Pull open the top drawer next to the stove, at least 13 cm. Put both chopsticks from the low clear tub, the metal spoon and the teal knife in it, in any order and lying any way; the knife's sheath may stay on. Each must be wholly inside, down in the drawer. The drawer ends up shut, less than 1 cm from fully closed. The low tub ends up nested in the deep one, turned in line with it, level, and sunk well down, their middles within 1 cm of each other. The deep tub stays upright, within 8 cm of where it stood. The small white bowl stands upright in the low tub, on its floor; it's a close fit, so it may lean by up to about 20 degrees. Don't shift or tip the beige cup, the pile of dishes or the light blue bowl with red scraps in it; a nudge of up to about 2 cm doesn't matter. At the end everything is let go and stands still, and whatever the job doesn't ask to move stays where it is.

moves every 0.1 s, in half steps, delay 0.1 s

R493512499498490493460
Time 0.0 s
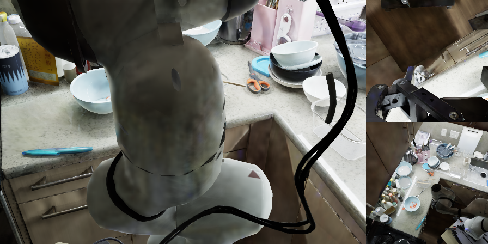C539 R473629445505599485403508522088e494534341

R487526496499482486460
R474548495499464472460
R466566496500452462460
R459582497503442456462
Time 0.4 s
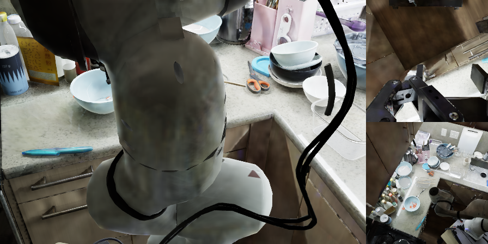C539 R470634444517597485402518509057e493534344

R456590497505438453472
R456592497510438452481
R455592499512438451490
R452594499518436454500
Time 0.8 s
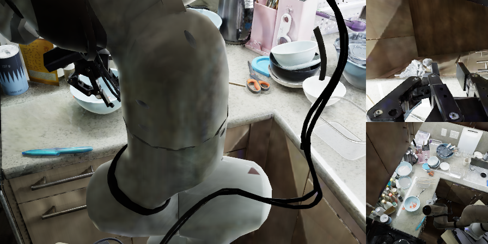C539 R464647442544590497412543478029e490534351

R448596501520434458500
R446600499521432462500
R443602499521432465500
R439606498523430469500
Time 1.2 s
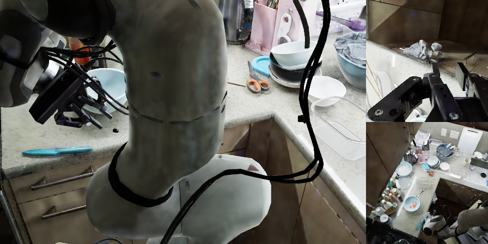C539 R456661442560576525437564456029e486536361

R435612497522430474500
R429618494520428478500
R429620491521428481500
R429620491522428482500
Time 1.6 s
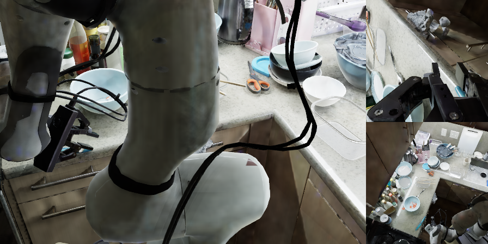C539 R446677441553564556466576445029e480542376

R429620491522428485500
R428622493521426486500
R428624493519426488500
R430618493517430491500
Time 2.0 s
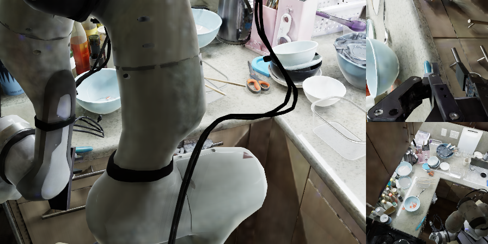C539 R435694439530554579495583445029e471552391

R435612491514434494500
R447588495511448497500
R457566499510460498500
R469536504508476500500
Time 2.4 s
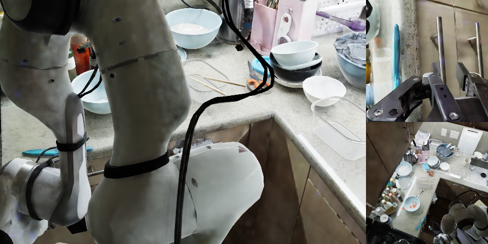C539 R428710437507550587514585450029e463564399

R476514508507488501500
R483500509506494503500
R488492510506496503500
R492492509506496503500
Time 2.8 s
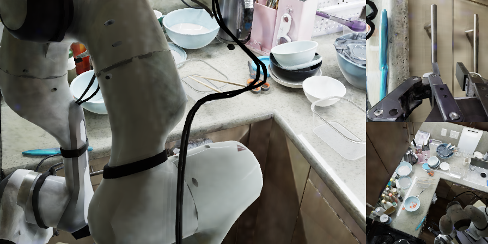C539 R426712437504549587516586451029e461568401

R495492509506496503500
R496494507
R497496503
hold
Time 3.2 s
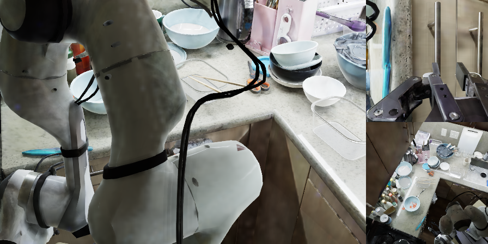C539 R425712438502547588516587453029e461568401

hold
hold
hold
hold
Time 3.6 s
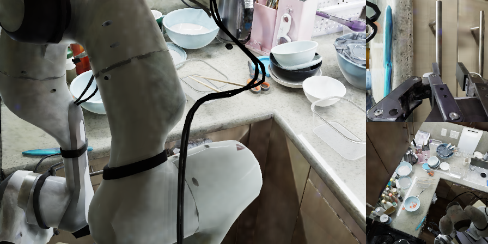C539 R425711438501547588516587454029e460568401

R502506515
R503514530
R502522542
R500532547
R499540548
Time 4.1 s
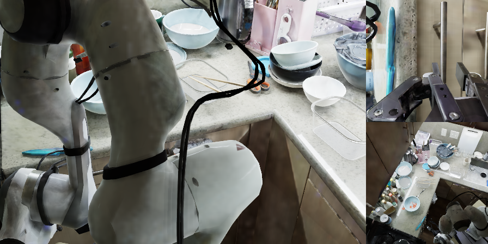C539 R425712443501545590516588456029e461569402

R499546548493502499500
R499548548493502499500
R499546551493502499500
R499544548491502497500
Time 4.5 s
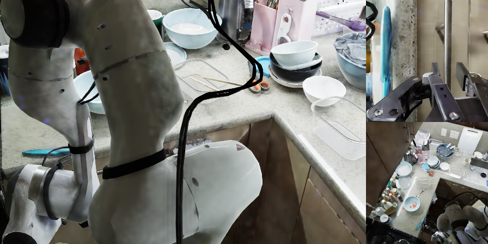C539 R425716450501544590516589457029e461573405

R499544543491502497500
R498534528493502496500
R499528516493500496500
R497522506493500496500
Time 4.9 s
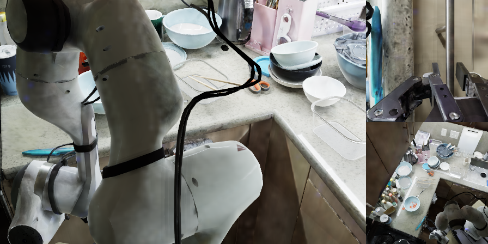C539 R425719456501544590514589456029e461575407

R499518501491498495500
R499514501493500496500
R500514503493500496500
R500512503493500496500
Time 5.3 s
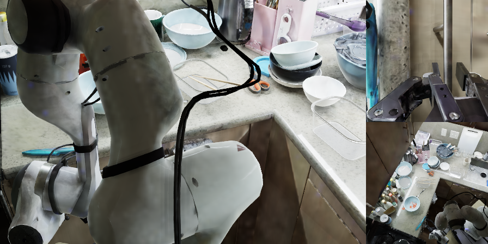C539 R425720456501545589515588455029e461576408

R501508501
R500504500
hold
R497500497
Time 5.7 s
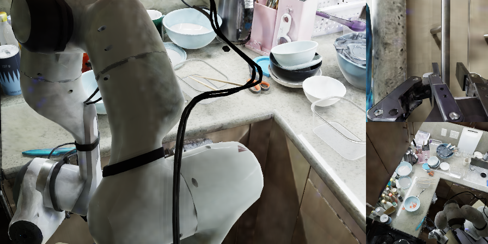C539 R426721456502547588516587453029e462576409

R497498497
hold
hold
hold
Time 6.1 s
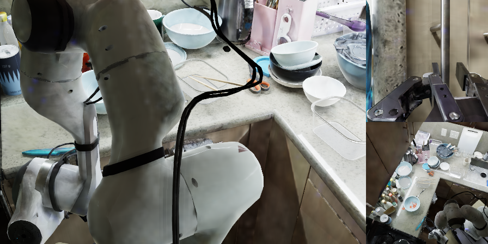C539 R425721456502548588516587453029e462576409

hold
R501500499501500501471
R503500500501500501471
R503500500501500501474
R501500499500500500483
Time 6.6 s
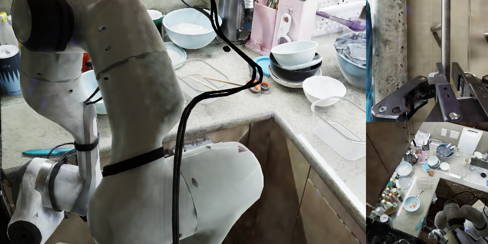C539 R425721456502547588516587454012e462576409

R503504497500500500488
R503504497500500500488
R503504497500500500488
R503504497
R503504497
R503504497
R503504497
R508504483496500499490
R512504470491500497490
R517504456482498499490
R523504440472496498490
R526504428462494500490
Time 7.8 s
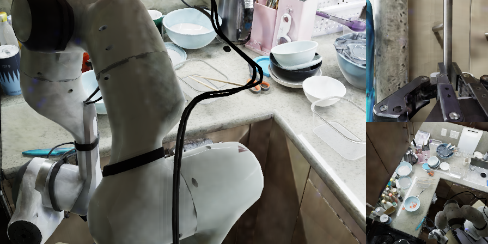C539 R425721455501549587516586452013e463575408

R528504420456492500490
R530504418453490500490
R530504418453490500490
R530504418455490499490
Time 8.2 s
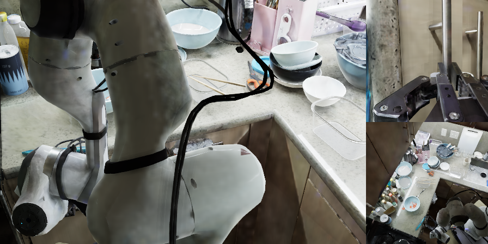C539 R428721448497564577518576438013e469568407

R530504418455490499490
R530504418455490499490
R528504417455490499490
R528504417455490496490
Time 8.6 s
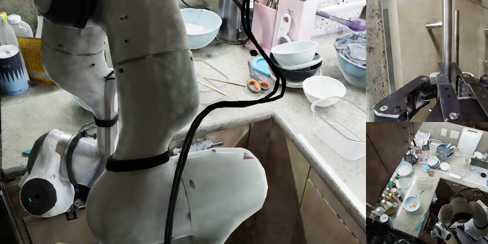C539 R430721441494577564523563426013e475562405

R529504415455490496490
R531504411456492495490
R533504405456492495490
R535504401459494494490
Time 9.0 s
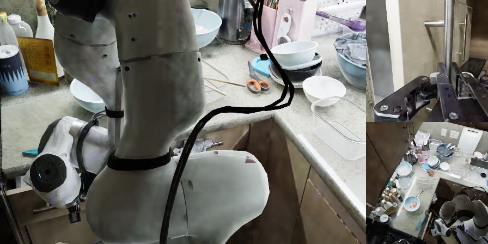C539 R432721433491587548528548417012e480559404

R537502398460496493490
R535502401466498493490
R533502405471498493490
R527502427479500494490
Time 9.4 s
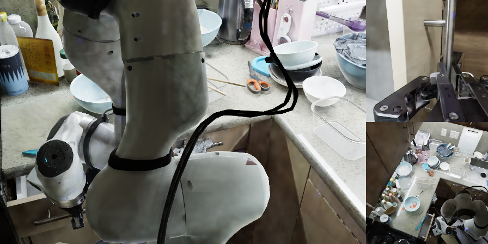C539 R436721423491593535531536412012e482557403

R521502445484500494490
R515502460488500495490
R512502470490500496490
R512502473493500496490
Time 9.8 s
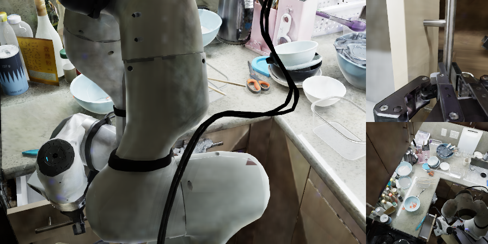C539 R437721419492594532531533411012e483557402

R510502474493500496490
R510502474493500496490
R510502474493500496490
R510502474493500496490
R510502474493500496490
R510502474493500496490
R510502474493500496490
R510502474493500496490
R510502474493500496490
R510502474493500496514
R510502474493500496511
R510502474493500496511
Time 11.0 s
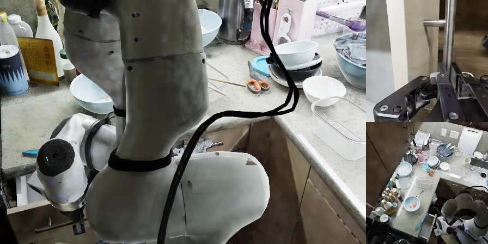C539 R437721419492595531531532411020e483557402

R509500481493500496500
R508498486494500497500
R507498487
R505498488
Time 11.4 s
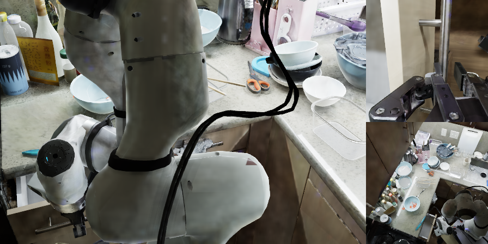C539 R438721418493595530532531410024e483557403

R505498488
R507498490
R505498491
R504498493
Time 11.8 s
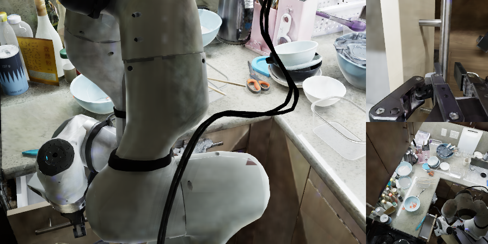C539 R438721417493595529532530410024e483557402

R505478488
R506458484
R508440483
R507426487501500499500
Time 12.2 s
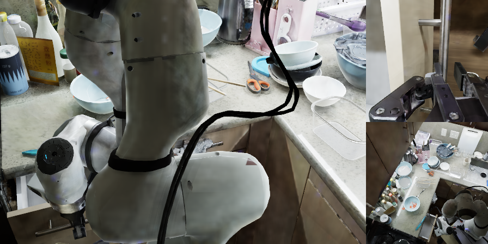C539 R438720414494596526532527409024e483555401

R506420500504500496500
R505418510505500494500
R500420527508500494500
R497424535508500494500
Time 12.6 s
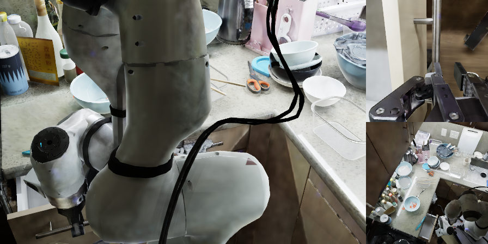C539 R440713411497597522531522408024e484549394

R497426538507500493500
R499428540507500493500
R499428543505502491500
R499426545504502490500
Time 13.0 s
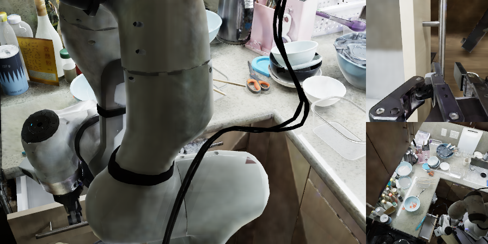C539 R440706414502598520531519407024e485544386

R499426545502502489500
R497424544502500489500
R503426544502500486500
R507426545504500484500
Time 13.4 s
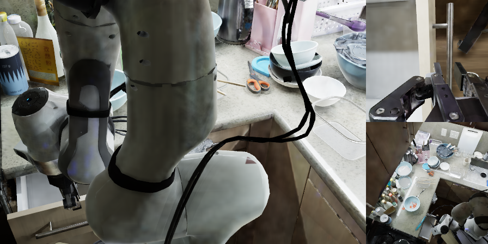C539 R438699418506599516529513405024e486540377

R509422558500504489500
R507418569497506494500
R502416589493508502500
R495416602490510507500
